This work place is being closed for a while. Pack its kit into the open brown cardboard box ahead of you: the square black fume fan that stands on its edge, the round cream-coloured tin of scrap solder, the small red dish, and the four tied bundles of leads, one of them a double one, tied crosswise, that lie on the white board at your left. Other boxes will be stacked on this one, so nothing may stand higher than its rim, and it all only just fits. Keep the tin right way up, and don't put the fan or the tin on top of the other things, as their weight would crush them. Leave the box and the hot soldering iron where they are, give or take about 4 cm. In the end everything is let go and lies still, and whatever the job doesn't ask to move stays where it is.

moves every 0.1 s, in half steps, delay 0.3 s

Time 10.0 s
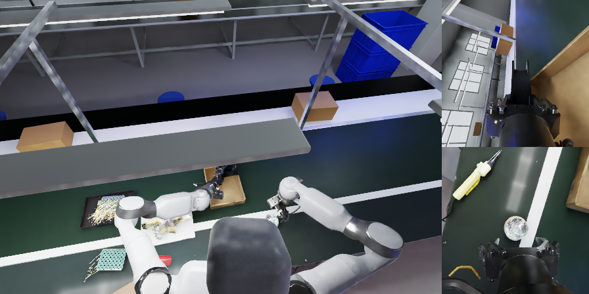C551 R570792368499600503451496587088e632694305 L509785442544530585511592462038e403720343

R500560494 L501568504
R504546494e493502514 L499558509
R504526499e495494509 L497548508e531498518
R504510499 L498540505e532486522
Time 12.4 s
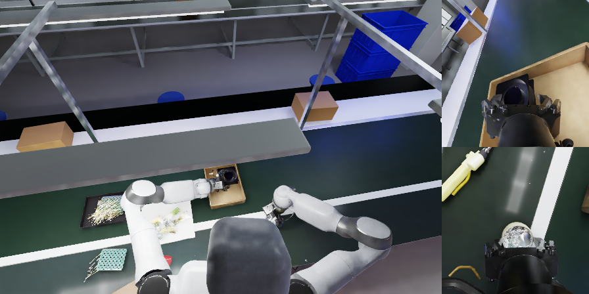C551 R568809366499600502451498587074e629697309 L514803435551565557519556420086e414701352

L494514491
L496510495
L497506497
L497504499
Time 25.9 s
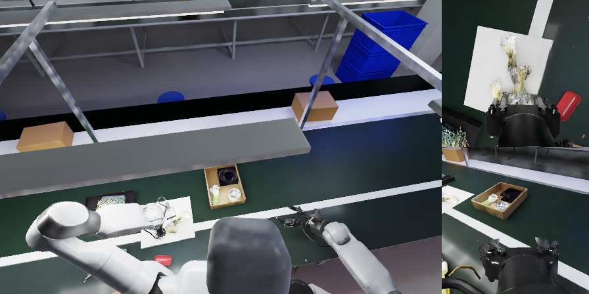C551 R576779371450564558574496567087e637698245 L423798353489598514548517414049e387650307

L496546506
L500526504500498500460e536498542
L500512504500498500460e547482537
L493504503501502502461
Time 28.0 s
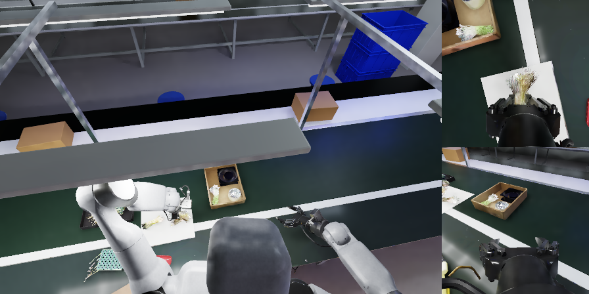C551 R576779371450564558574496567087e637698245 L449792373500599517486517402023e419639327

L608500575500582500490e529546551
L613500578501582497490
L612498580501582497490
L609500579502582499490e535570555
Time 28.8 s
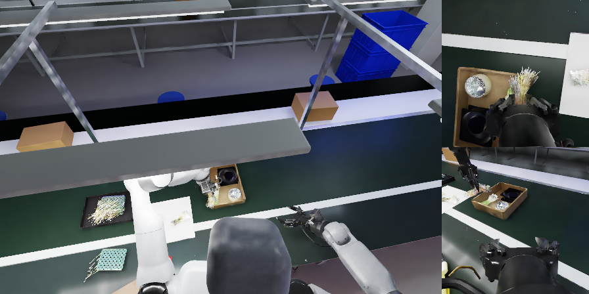C551 R576779371450564558574496567087e637698245 L489793401515599505404516475023e438656347

L531498524e493538516
L522496506
L505496502
hold
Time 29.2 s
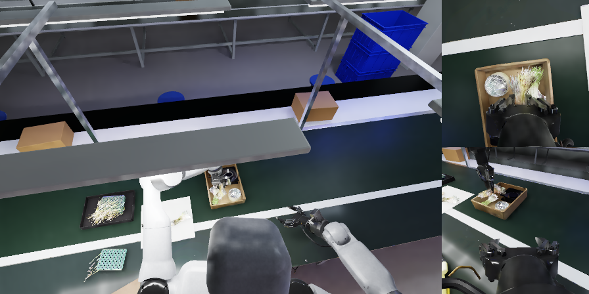C551 R576779371450564558574496567087e637698245 L500793410516599504402516489023e443665352

hold
hold
hold
hold
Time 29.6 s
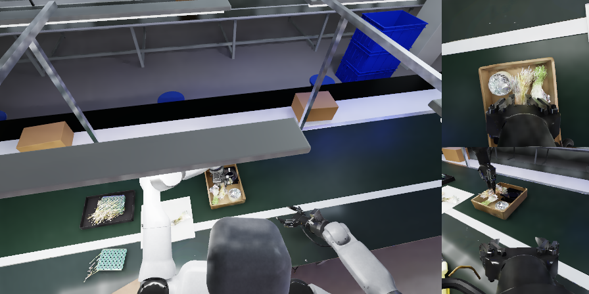C551 R576779371450564558574496567087e637698245 L502793411517599504402517489023e442668353

L502520499
L504540499
L504558494e481558518
L502562495e473568519
L505554496
L507544497
L504530500
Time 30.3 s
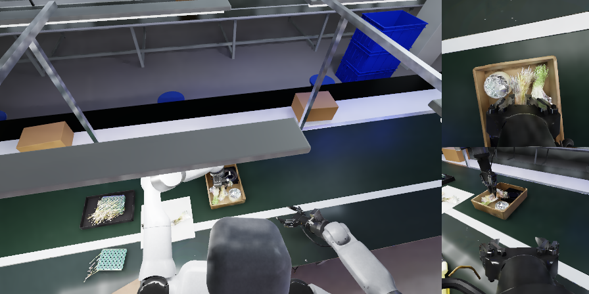C551 R576779371450564558574496567087e637698245 L502801411516599504402516490023e441673355

L504524499e483538505
L501514502499500498514e475538503
L506508498499500496510
L504502500499500498508
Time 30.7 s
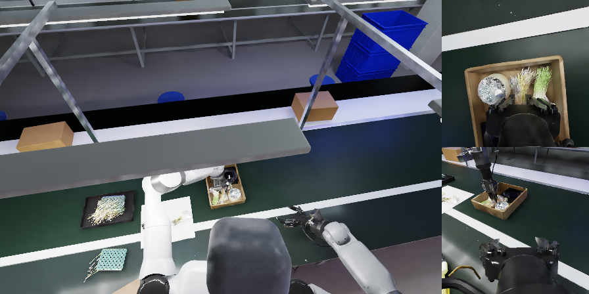C551 R576779371450564558574496567087e637698245 L502809410515599504402516490023e439682357

hold
hold
hold
hold
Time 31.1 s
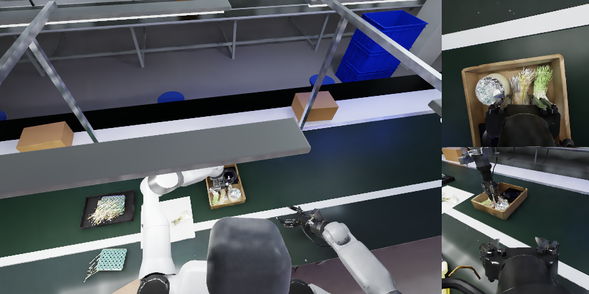C551 R576779371450564558574496567087e637698245 L502810410517598503402517490032e437685357

L499470498
L497440499
L472408494503504501510
L448396482504508500510e424436466
L412432462508522499507e391452453
L392474446512536497500
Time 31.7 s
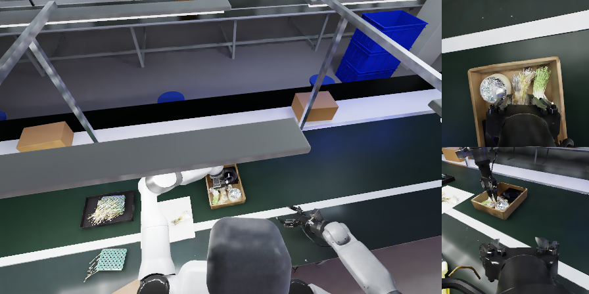C551 R576779371450564558574496567087e637698245 L501803409517598503402517490033e433681356

L379502428513542499500
L379504428513544501500
L381504429513546501500e392486418
L382504431513546501500e402486410
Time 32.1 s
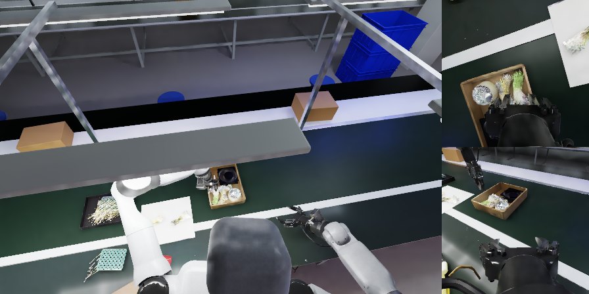C551 R576779371450564558574496567087e637698245 L483792403518598508402517510041e413672346

L377504431514546503500
L380504432514544503500
L382504431514544503500e422498385
L381504434515544505500
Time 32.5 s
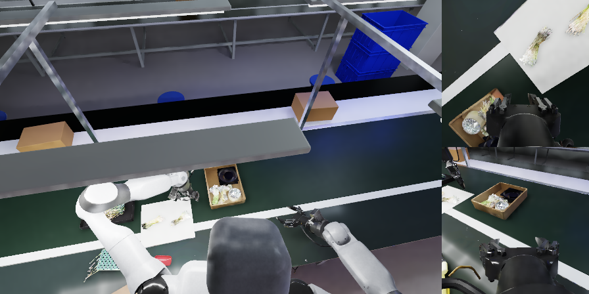C551 R576779371450564558574496567087e637698245 L454792390520597513414511549041e389671326

L379504434515544505500
L383504435516542502500e451504371
L387504438514534503500e466500378
L382502437510528504500
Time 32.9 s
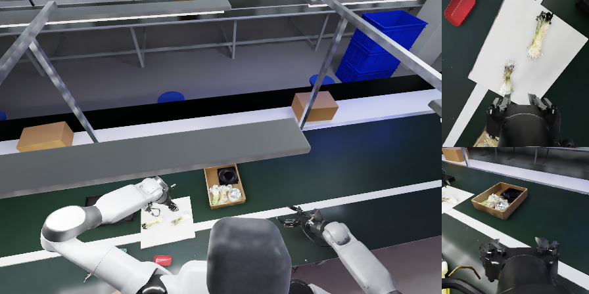C551 R576779371450564558574496567087e637698245 L432793380521596517432502574041e375672306

L412502451505514502500
L431500467503502501500
L461500483
L483502494
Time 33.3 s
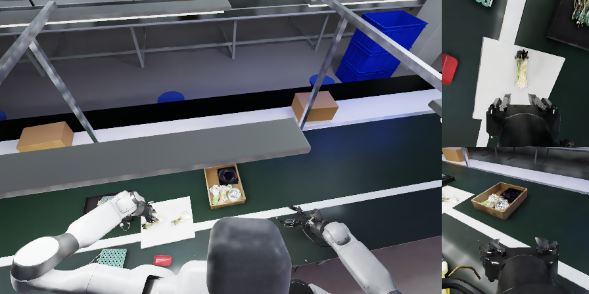C551 R576779371450564558574496567087e637698245 L410794369523595520452493588041e368673283

hold
hold
hold
L493526505
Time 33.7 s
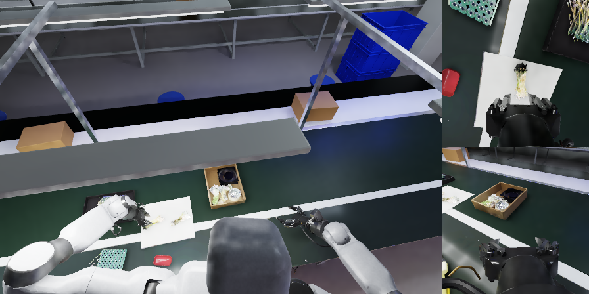C551 R576779371450564558574496567087e637698245 L403794366523595521453492588041e368670279

L486554508499496498500
L492572507499494498500
L498574512
L508558510
L509542507e496536517
L507520506499498498460e504492526
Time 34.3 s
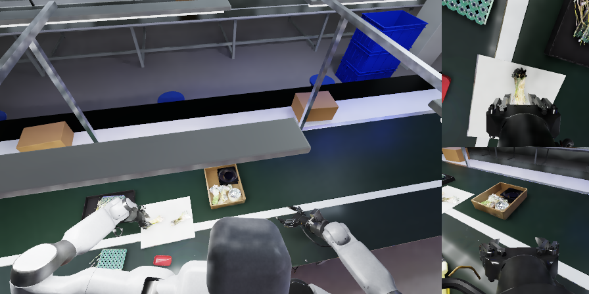C551 R576779371450564558574496567087e637698245 L401806368522595522452492587041e365681281

L500512500498500501460
L500506500500500500470
L500502500500500500486
L500500500500500500488
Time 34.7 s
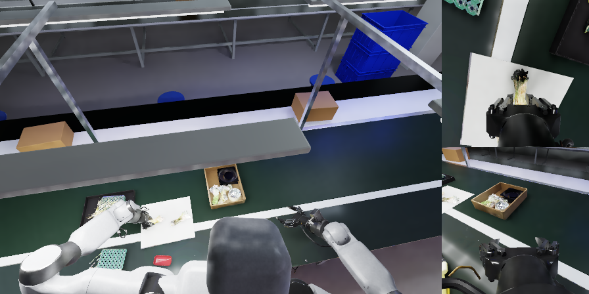C551 R576779371450564558574496567087e637698245 L403812369523595521450493586022e364688282

L500500500500500500489
L500470500500500500489
L500442500
L526408522502496499490e504462490
L535390533500494500490
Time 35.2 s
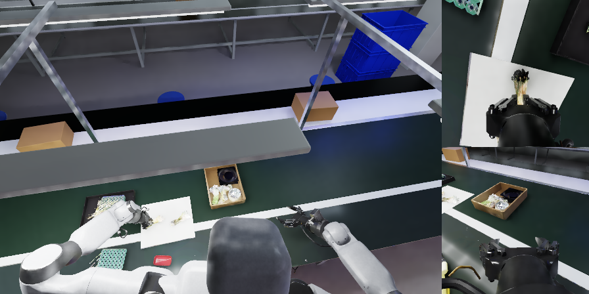C551 R576779371450564558574496567087e637698245 L402810368522595520450493587011e364687282

L569424561503480501490
L592468584503466501490e530446607
L615500583499454498490e551432648
L619508586497452503490e567440663
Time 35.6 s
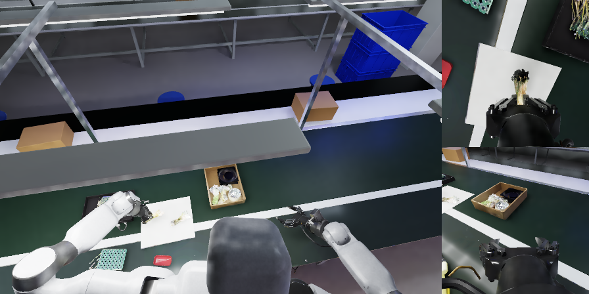C551 R576779371450564558574496567087e637698245 L408793375520595524443492582011e366681285

L617512582496448501490e582458661
L619510588498446501490e603460659
L617508593499444503490e623464656
L616506596499444503490e639472647
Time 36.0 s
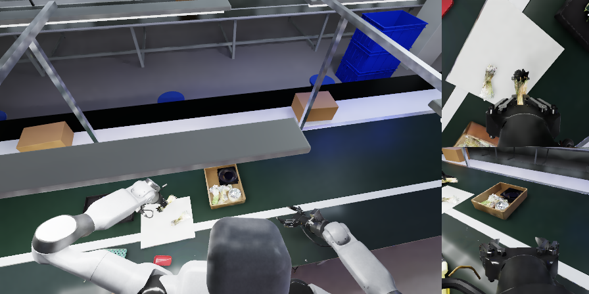C551 R576779371450564558574496567087e637698245 L425792389514595529421493561011e375673305

L615504598499446503490e645486630
L607504595501450502490
L600502594503450501490
L602502593501450502490
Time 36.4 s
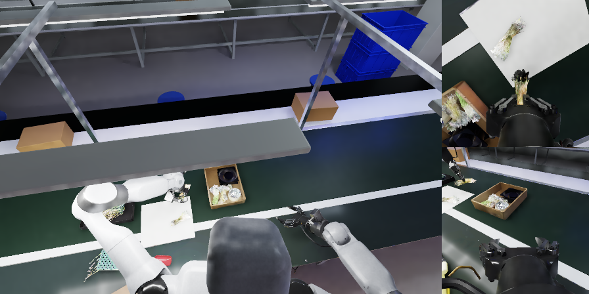C551 R576779371450564558574496567087e637698245 L447793406501595531404493525011e397667332

L600500594503458501490
L598500594502466499490
L575500574502480499490
L558500559502492499490
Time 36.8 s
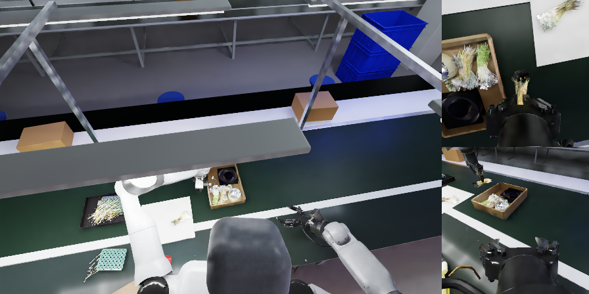C551 R576779371450564558574496567087e637698245 L468794423489595528401492489011e423671350

L525500531
L510500513e501518504
Le490512502
hold
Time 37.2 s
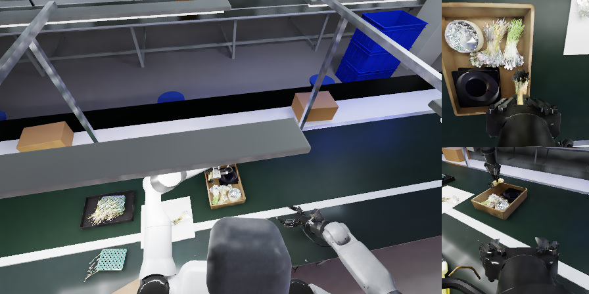C551 R576779371450564558574496567087e637698245 L483794436486595527403492477011e441679357

hold
hold
hold
L498520501
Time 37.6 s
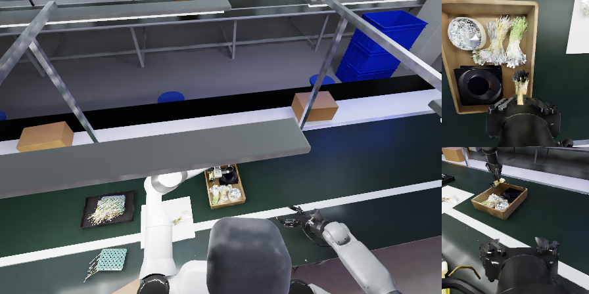C551 R576779371450564558574496567087e637698245 L483794437486595527403492477011e441682357

L497540503502500499490
L498556501
L497560499
L499554498e496550506
L499548498e491550506
L505536496
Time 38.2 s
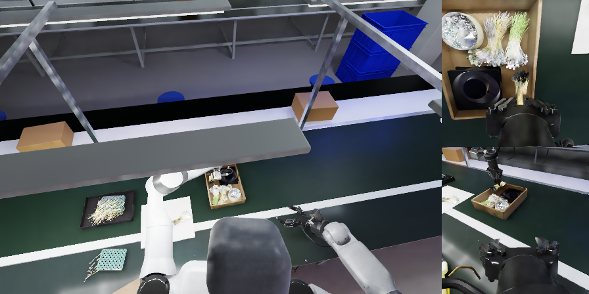C551 R576779371450564558574496567087e637698245 L482803437486595528403493477011e441687358

L504524499
L503512503502500499514
L504508500502500499508e491520499
L502504499500500500506e491518499
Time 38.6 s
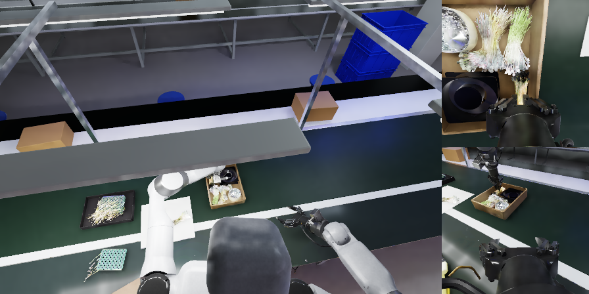C551 R576779371450564558574496567087e637698245 L482810437486595528403492477011e441694359

L505504496
hold
hold
hold
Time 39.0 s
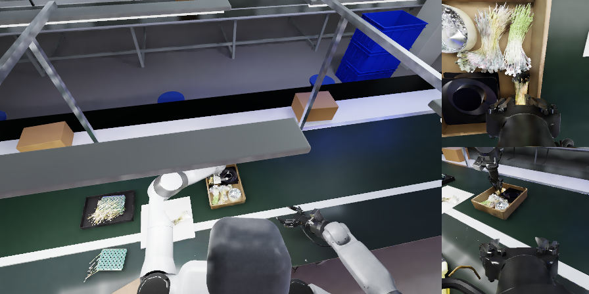C551 R576779371450564558574496567087e637698245 L482811437486595528403492477019e440696359

hold
L504472494
L503444492
L494408479499506498521
L480394461496514500521
L454428428489536500515
